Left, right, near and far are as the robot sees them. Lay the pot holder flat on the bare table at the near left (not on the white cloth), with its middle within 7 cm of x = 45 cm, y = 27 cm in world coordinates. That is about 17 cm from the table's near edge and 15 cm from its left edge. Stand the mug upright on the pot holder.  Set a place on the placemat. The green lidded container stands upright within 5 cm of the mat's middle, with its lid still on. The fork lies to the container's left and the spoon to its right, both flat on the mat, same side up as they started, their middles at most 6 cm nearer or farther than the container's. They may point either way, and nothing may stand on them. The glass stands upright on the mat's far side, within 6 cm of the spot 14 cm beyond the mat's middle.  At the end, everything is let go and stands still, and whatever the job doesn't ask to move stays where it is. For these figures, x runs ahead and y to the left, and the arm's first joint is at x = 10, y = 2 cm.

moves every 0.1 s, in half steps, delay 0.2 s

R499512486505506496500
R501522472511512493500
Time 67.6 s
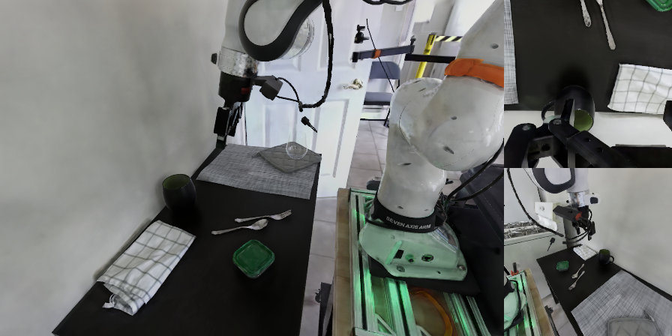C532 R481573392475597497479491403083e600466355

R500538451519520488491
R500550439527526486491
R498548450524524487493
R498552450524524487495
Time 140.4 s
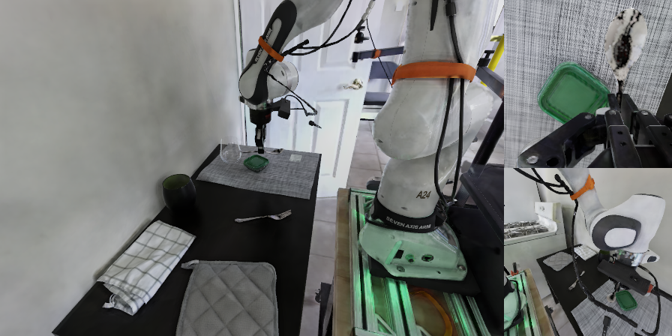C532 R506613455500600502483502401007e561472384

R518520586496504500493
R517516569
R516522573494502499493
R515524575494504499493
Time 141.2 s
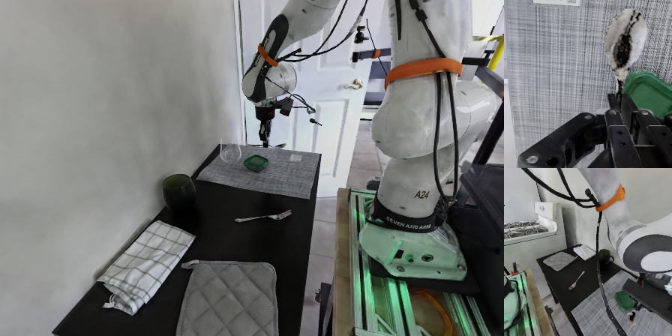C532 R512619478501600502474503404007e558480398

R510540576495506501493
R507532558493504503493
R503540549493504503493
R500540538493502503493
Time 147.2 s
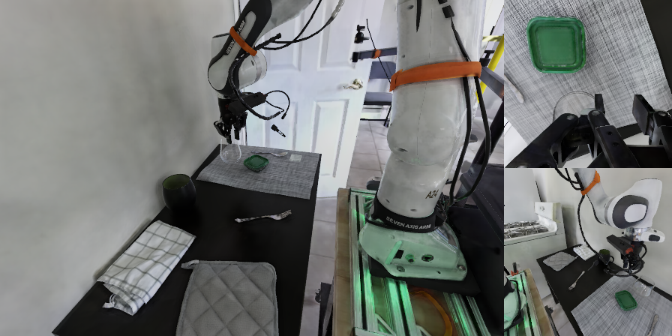C532 R480602458499599510427507432031e552474382

R478474437509524496500
R470474430509528496500
R479478443509522496500
R475480440508522498500
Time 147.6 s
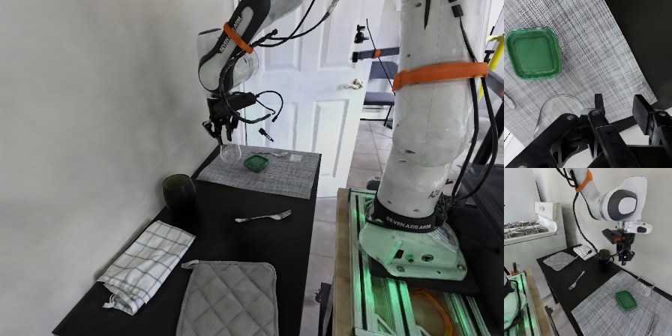C532 R472598448501599512419508441031e552473378

R471482440509524496500
R462482432509528496500
R470484446508522495500
R463486445508522495500
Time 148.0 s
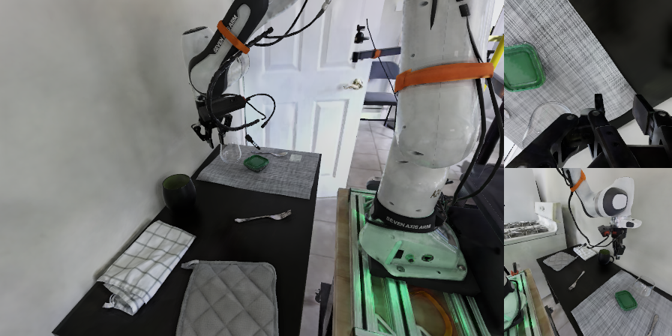C532 R467597438503599514414510450031e551472374

R461490445509524496500
R452496437509526496500
R461500453509522496500
R458510451509522496500
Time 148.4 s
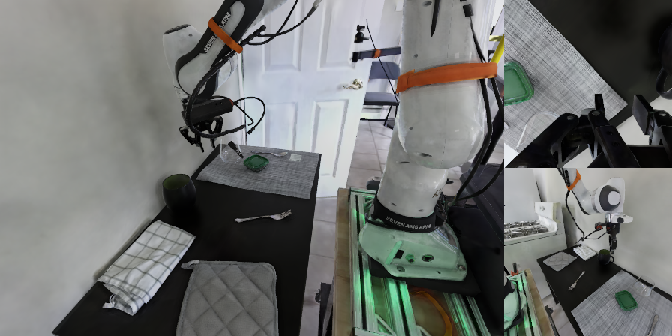C532 R460595429506599515410512459031e550472372

R454516453510524495500
R451518449510524495500
R454518456510522495500
R465526469509518496504
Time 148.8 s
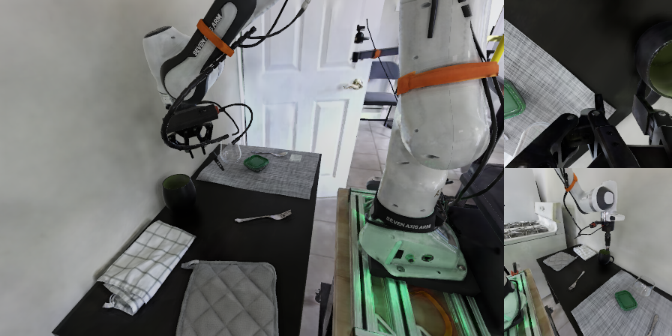C532 R454595420508598516406513468031e546473370

R474532484509516496500
R484536492508514495500
R488534497507514497500
R488528497508512498500
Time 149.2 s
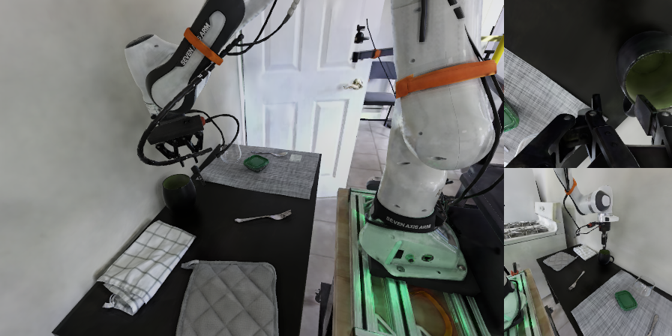C532 R449599413511598517404515476035e541476370

R489522498508510498500
R488518497508508498500
R488518497508508498500
R489518498508508498500
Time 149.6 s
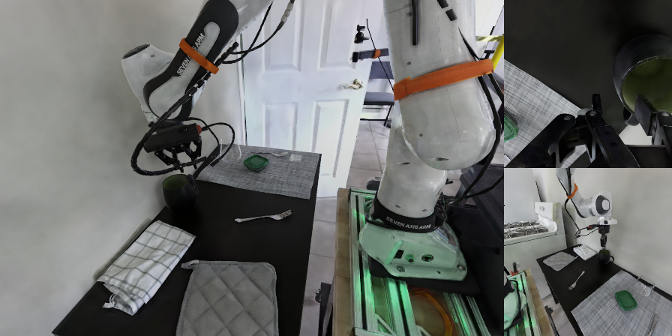C532 R448603412513598517403516480035e538478370

R491516499508508498500
R495510501507506500500
R495506504507504500500
R497502505507504500500
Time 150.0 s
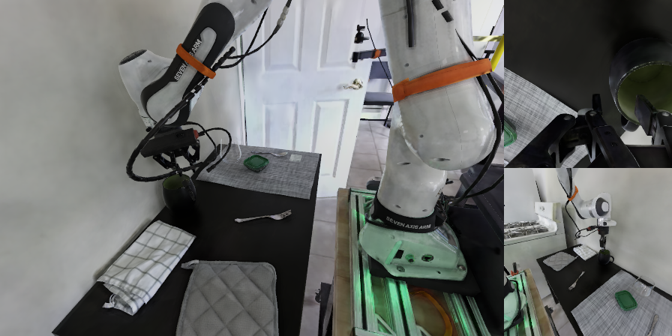C532 R447605411513598517403516482035e536479370

R497500505507504500500
R497502505507504500500
R499502506507504500500
R500502504507502500500
R500502504
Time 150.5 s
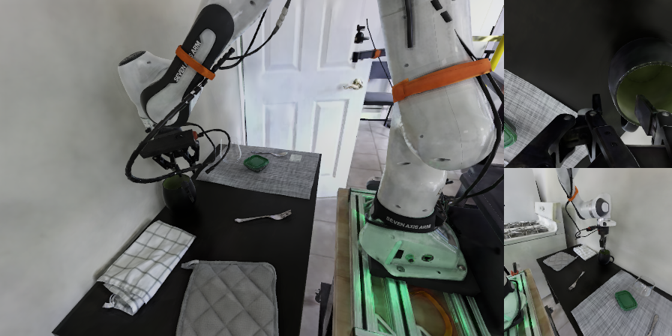C532 R447606411514598517403517483035e536479370

hold
hold
hold
hold
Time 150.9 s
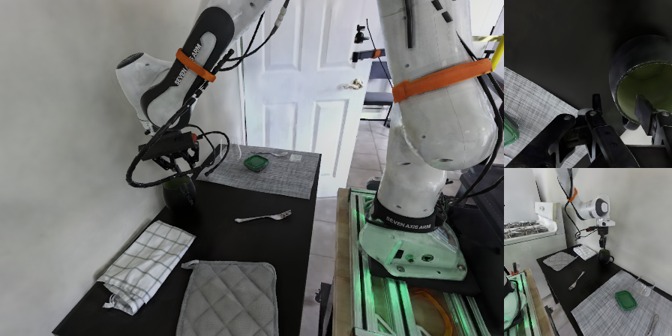C532 R447606411514597520403518484035e535480370

hold
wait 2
R496520500
R495536501
R497538501
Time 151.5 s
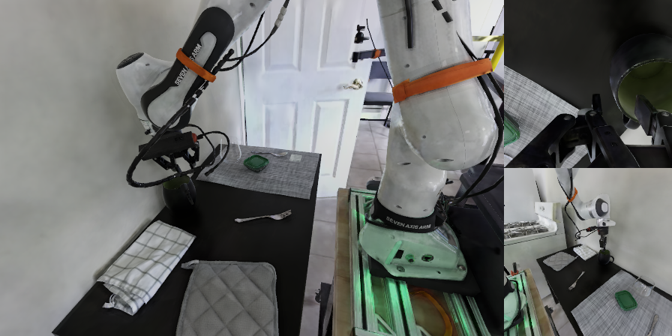C532 R447606412514597520403518485035e535480370

R500542504
R501536505
R501530505
R501526505
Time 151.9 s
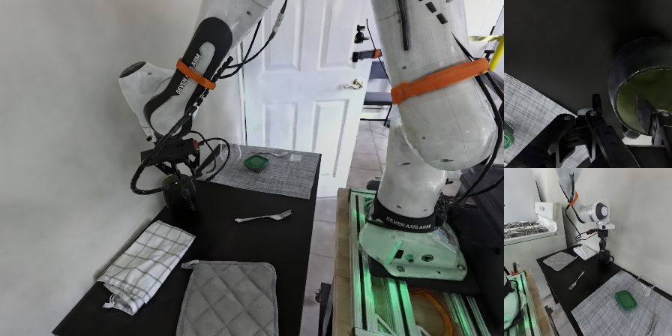C532 R446611412514597520403518484035e533482370

R502522504
R502518504
R502516504
R502514504
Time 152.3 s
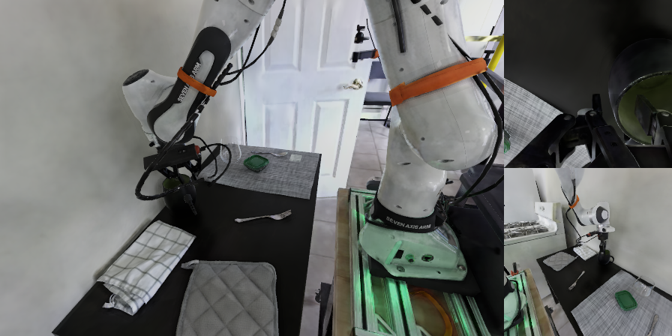C532 R447615413514597520403518484035e531483371

R502512501
R502510501
R502508501
R502506501
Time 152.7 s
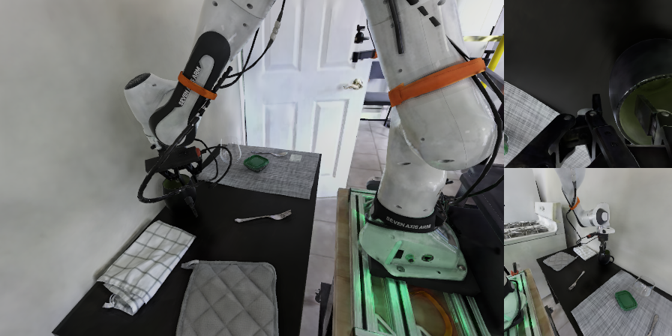C532 R447617413514597520403518484035e530484371

R502504501
hold
hold
hold
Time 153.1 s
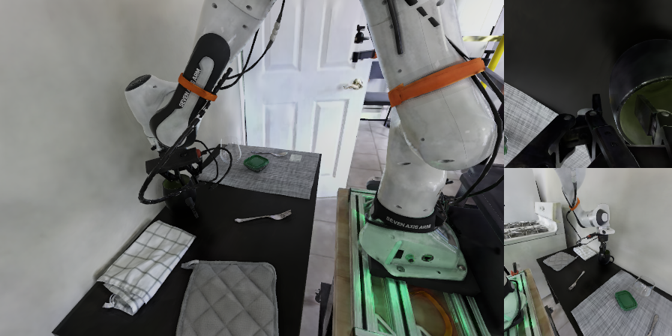C532 R447618413514597520403517484035e530484371

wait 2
R503502499500500500464
R503500499500500500464
R503500499500500500467
R503500499500500500476
R503500499500500500485
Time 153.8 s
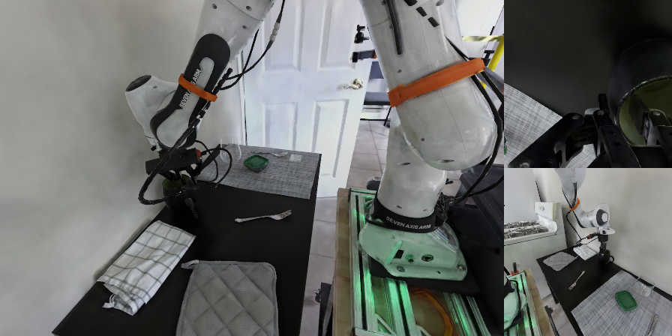C532 R447618413514597520403517484020e530484371

R503500499500500500493
R503500499500500500492
R503500499500500500492
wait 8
R502474497
R503448495498498499492
R513408475498484499492
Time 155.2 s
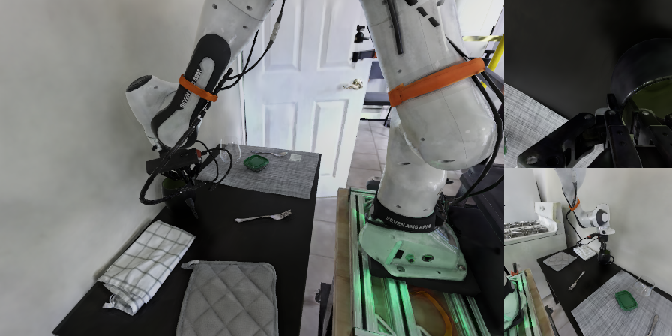C532 R447618413514597520403517484007e530484371

R523368455498470499492
R538350422498458499492
R537374431498466499492
R551382416499464497492
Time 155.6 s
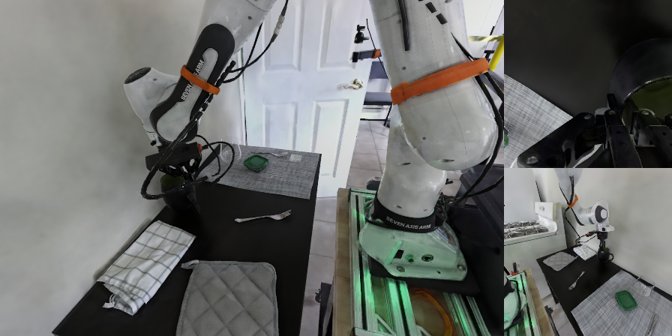C532 R447611411512597521404517478007e534481370

R554406420499464497492
R553418417499464497492
R551424416501464498492
R540436438501472498492
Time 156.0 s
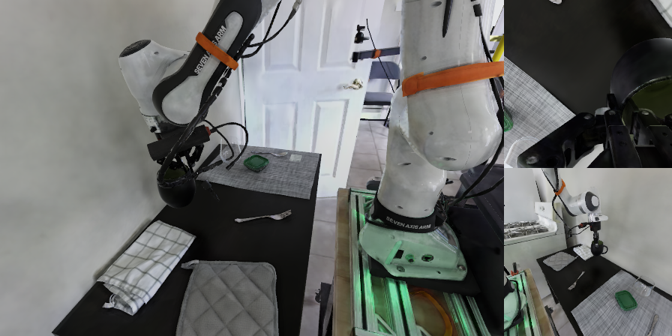C532 R453598399508597523409517463007e547472364

R540442438501472498492
R541448433501470498493
R543452426500468500492
R533456438500474500492
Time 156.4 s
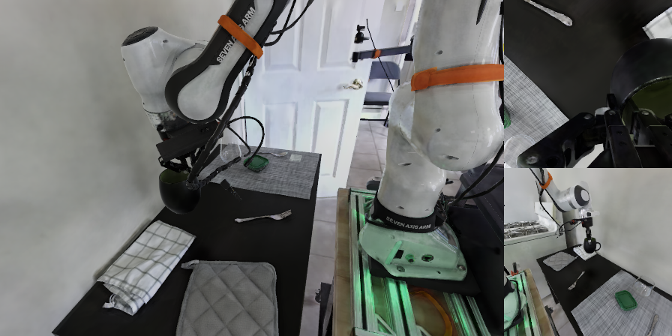C532 R459593388506597524414517451007e557468360

R535462435500472500492
R533468431499470502492
R536476421499468502492
R526476434499472502492
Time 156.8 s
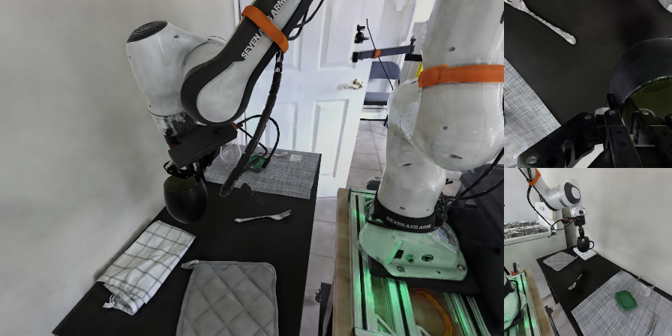C532 R465591378504597524421518442007e564466357

R527482432500472504492
R526488431500470504492
R528494423498468503492
R521490438498474503492
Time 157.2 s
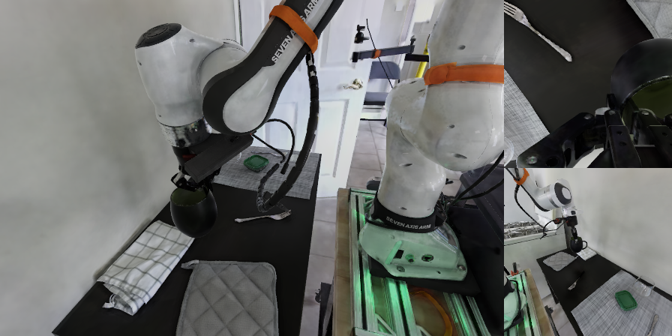C532 R470592369502597525428519434007e570465355

R521496438498472503493
R521500435500470504493
R524508426500468504492
R519502439500474504492
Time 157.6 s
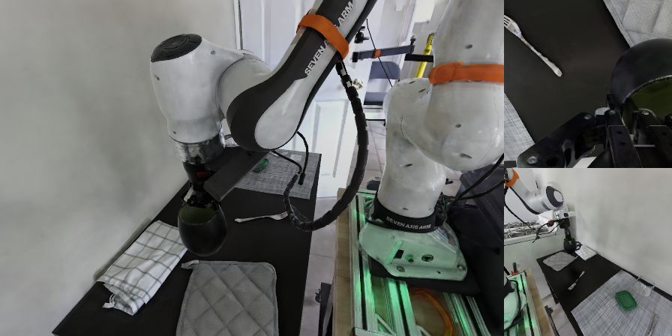C532 R476596357499597524437518424007e574464353

R517508442501472503492
R514514443500472504493
R514522438500468504492
R507514450500474504492
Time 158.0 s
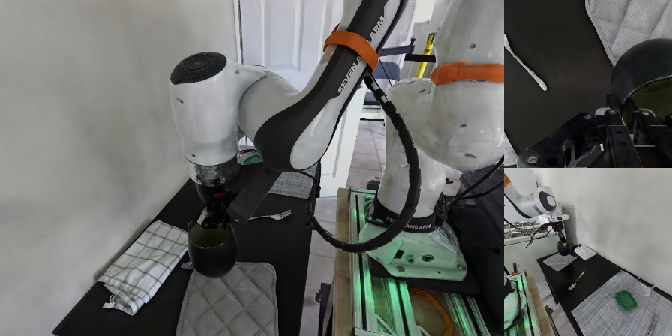C532 R482601348496597524447518417007e575464352

R502520459501478503492
R493524465501480503492
R489528468499482502492
R485518474499488502492
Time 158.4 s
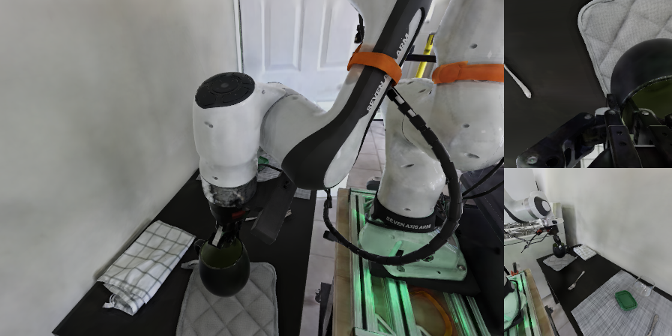C532 R486606341492597523457518411007e575464351

R481518481499492502492
R476514485501494503493
R475514487500494504492
R476508490
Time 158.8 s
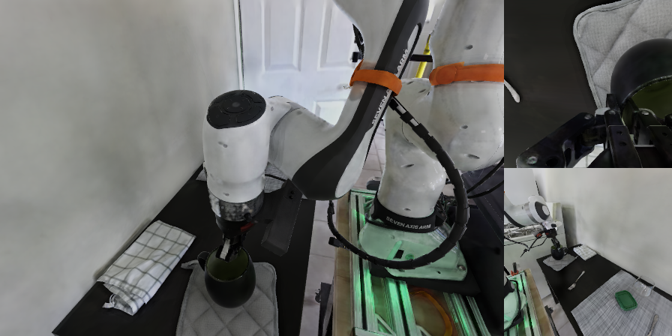C532 R488611339492597522463518409007e571464351

R474506493
R473506495
R472502497
R472502497
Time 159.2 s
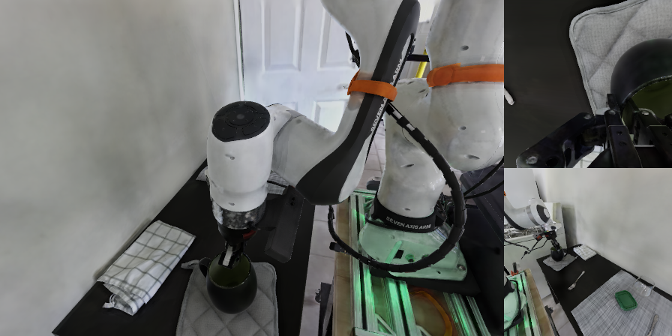C532 R489613338491597522465518408007e568465351

R472502497
R470500496
R470498496
R468494495
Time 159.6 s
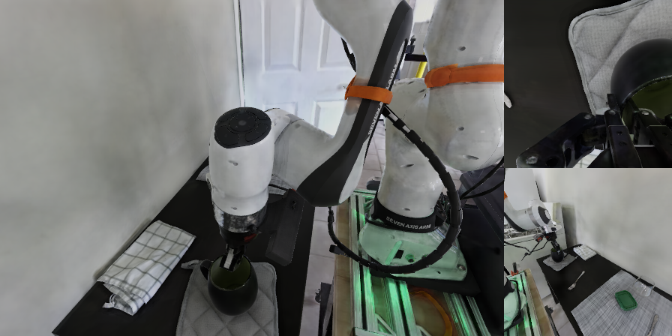C532 R489616338491597522465518408007e566465351

R468492495
R468492495
R468492495
R470492496
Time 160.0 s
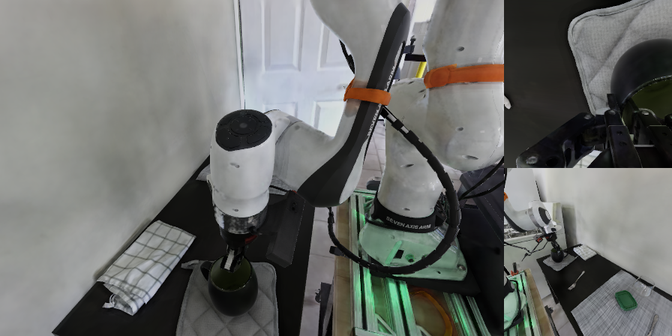C532 R489616338491597522465518408007e565465351

R472492497
R477494495
R487496499
R496498500
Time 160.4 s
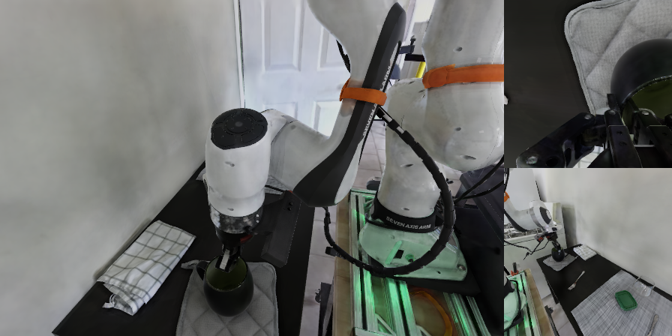C532 R486616337489597522465517408007e564466351

hold
R503498502
R503498502
R503498502
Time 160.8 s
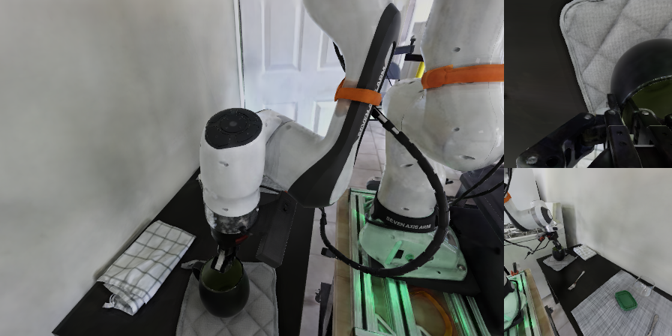C532 R485616337489597521465516408007e563466351

R503498502501500498525
R503498502501500498525
R503498502501500498525
R507500504501500498516
R507500504501500498508
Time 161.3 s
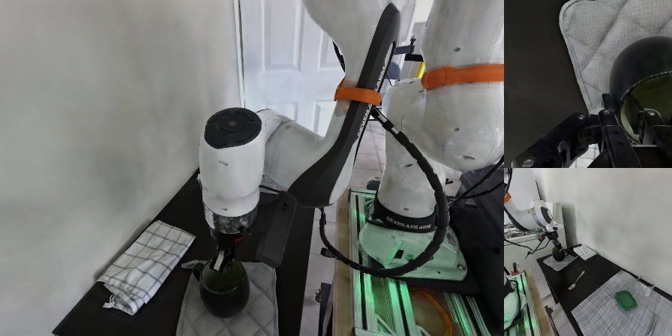C532 R484615337489597521465516408020e563466351

R508500502
R506500501
R506500501
R505500499
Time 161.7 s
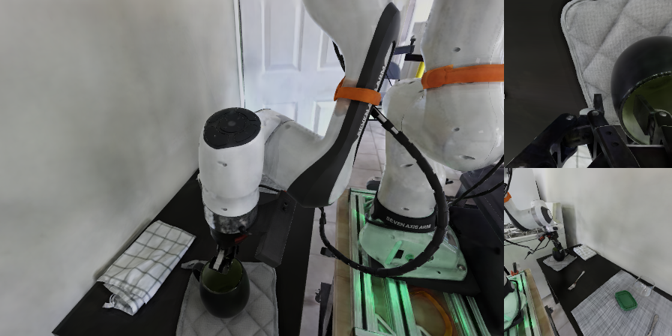C532 R484615337489597522465517408032e563466351

R505500499
R505500499
R505500499
R506478494
R507454488
R509414494498494496500
R511380502495490492500
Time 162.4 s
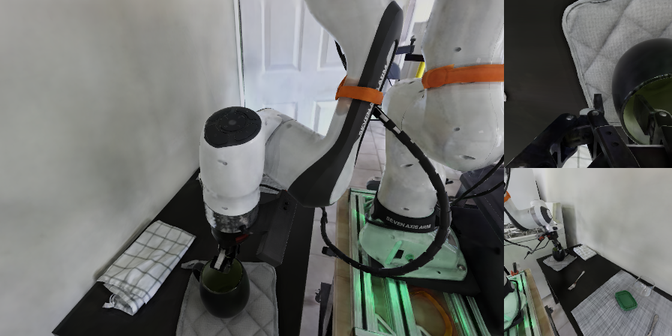C532 R485615337490597522464517408032e564466351

R518376539489484487500
R523382573487480483500
R526422596485480482500
R527460601485482482500
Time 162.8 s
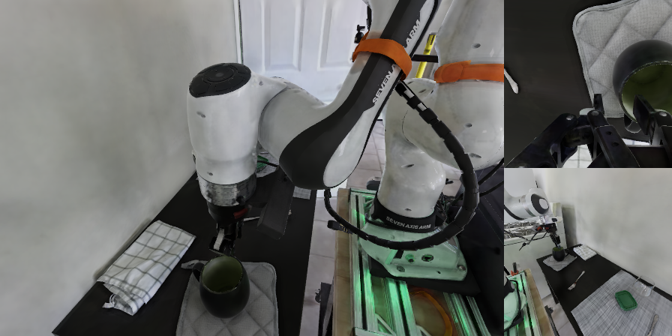C532 R487600338496598519469516406032e579464351

R526490596485482482500
R521514592488484481500
R515528594489486479500
R510534598491486480500
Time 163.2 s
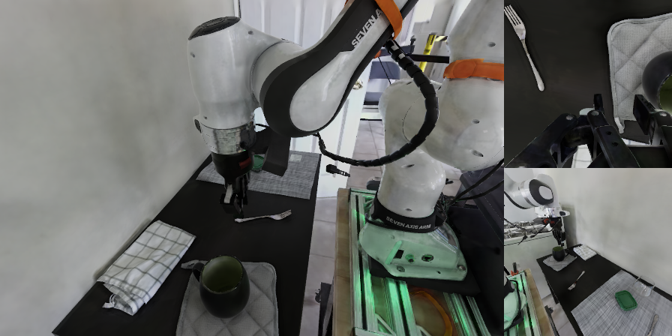C532 R492592352503599512480512403032e590464355

R506546597490486478500
R502554597492488479500
R497558597493488477500
R493564596493488477500
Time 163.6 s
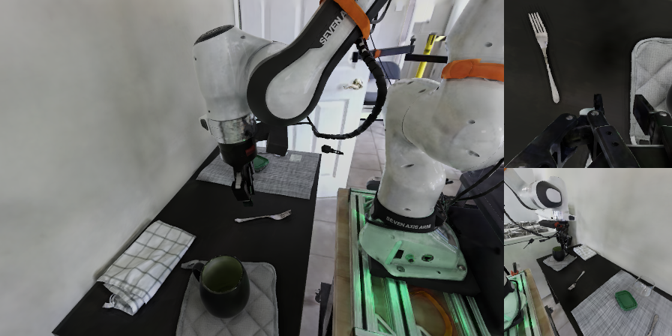C532 R496596365512599507489508401032e587464357

R493570596494488475500
R493574596496488476500
R492580594497488475500
R491584591497488475500
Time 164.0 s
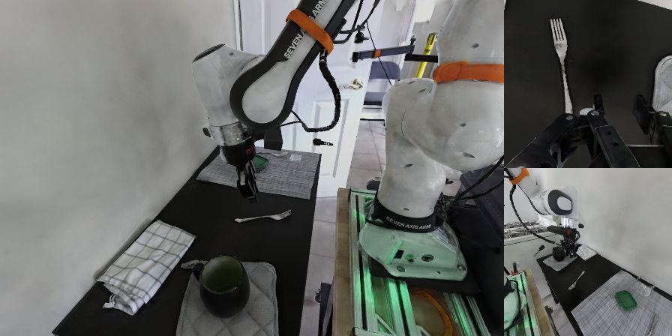C532 R499604376521598503496504400032e576464359

R492584586498488476500
R489570571500492481500
R490566559500494484500
R490560548501494487500
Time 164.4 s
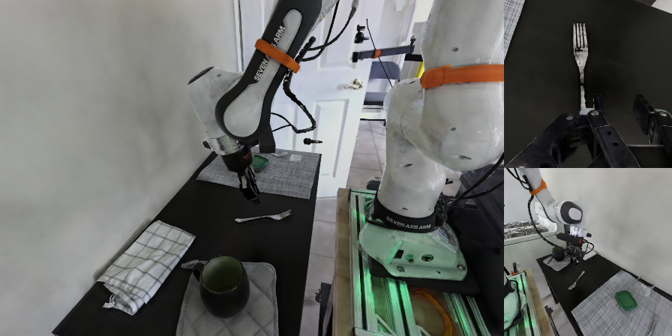C532 R500613385531595502502501400032e562466361

R490554543502496489500
R489550540502496492500
R489546538501498494500
R487542537
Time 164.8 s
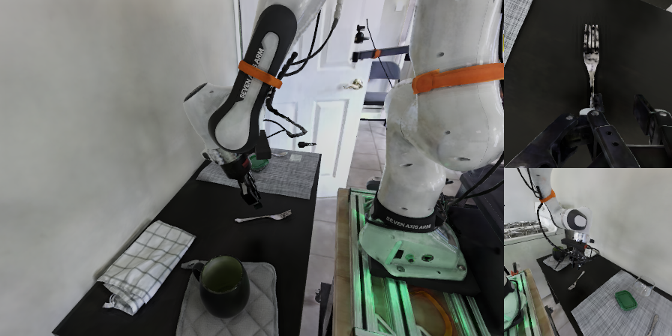C532 R501620388537593502506500400032e552469363

R485538536502498497500
R486538534
R486538534
R486536534503500499500
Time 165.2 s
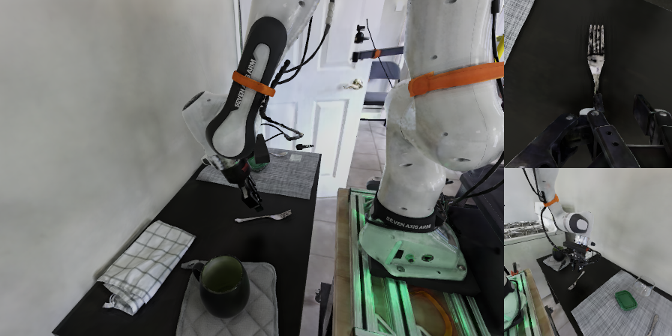C532 R502623389540592502507499400032e548471363

R486530531
R484526530
R483522527
R483520527
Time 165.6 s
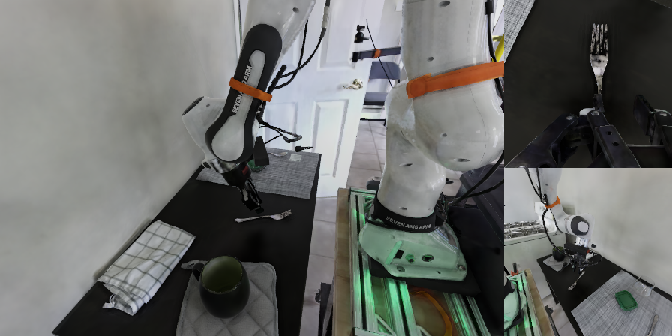C532 R502626390542591502508499400032e545473364

R483518527
R484518526
R488516523
R493514519
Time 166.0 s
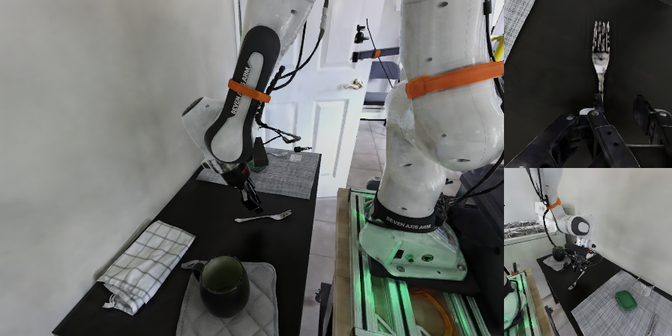C532 R501626391541591502507499400032e544473364

R495508511
R498502503
hold
R501494498
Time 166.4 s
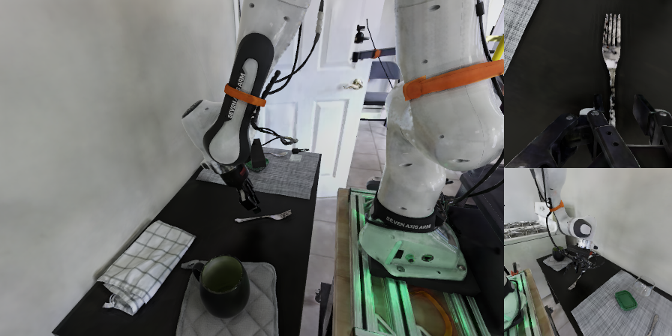C532 R500629393541591503507500400032e542475365

R501494498
R502494497
R502494497
R502494497
R502494497
R502494497
R504496498
R504496498
R507498497
R507500497
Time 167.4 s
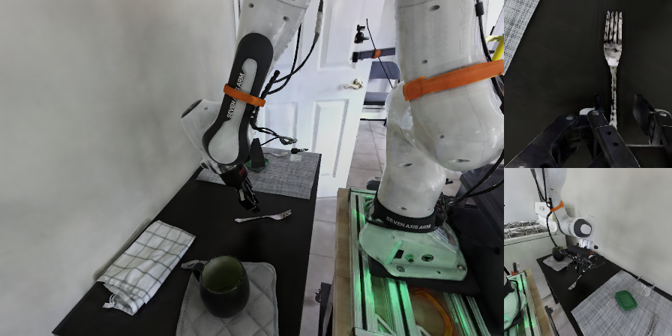C532 R499628394540591503507500400032e542475365

R507500497
R504500498
hold
hold
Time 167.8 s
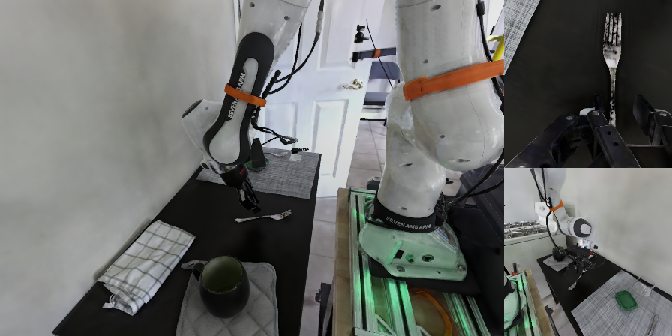C532 R500628393541591503508500400032e542475365

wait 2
R503518499
R505530499
R504534500
R504542500
R503544502
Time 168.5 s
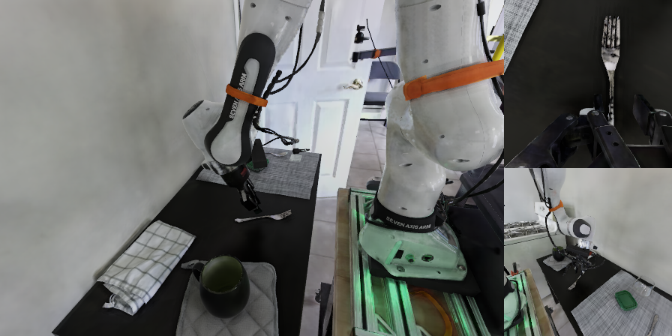C532 R501629393541591503508500400032e542475365

R502544504
R502540504
R502538504
R500532504
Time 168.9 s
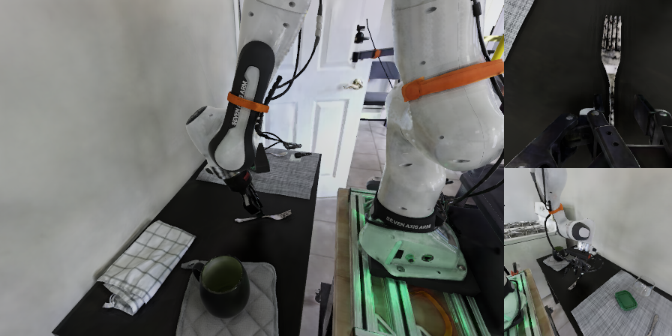C532 R503632393541591503508500400032e540476365

R500530504
R500528504
R500528504
R499526506
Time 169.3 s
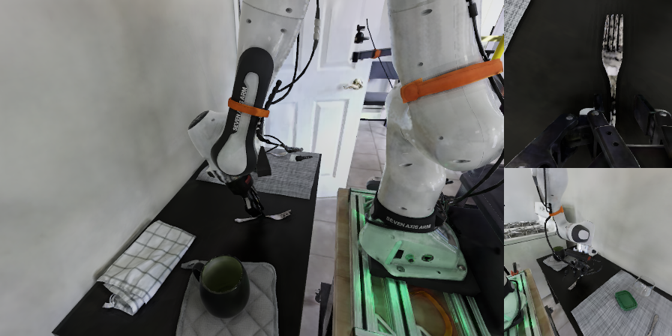C532 R504635393541591503508500400032e538477365

R499524506
R497522505
R497520505
R497520505
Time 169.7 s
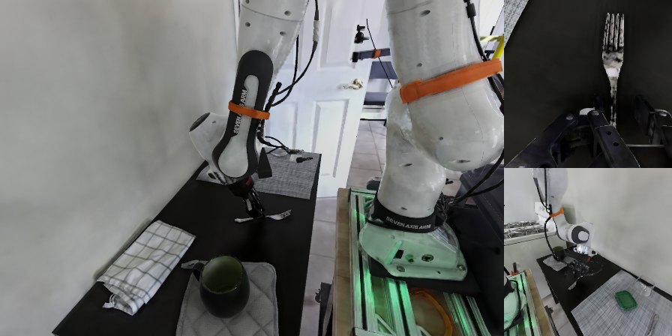C532 R504636393541591504508500400032e537478365

R497518505
R497518505
R498512503500502500467
R496506502500502500467
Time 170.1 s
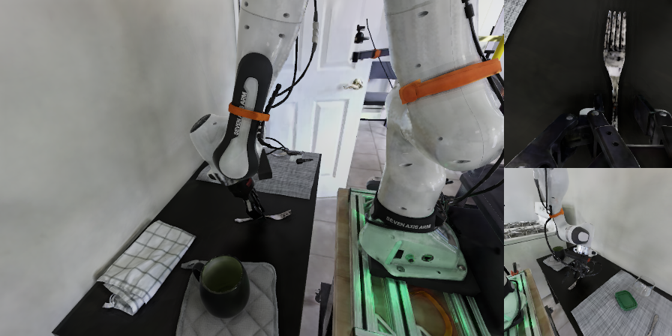C532 R504637393541591504508500400032e536478365

R493502500500502500470
R491498499500502500479
R492498498500502500488
R497498498498502499494
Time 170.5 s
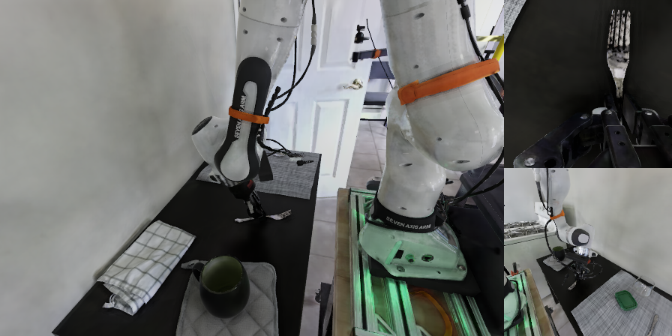C532 R504639394541591504508500400009e535479366

R499498497498502499494
R503498499498500499494
hold
hold
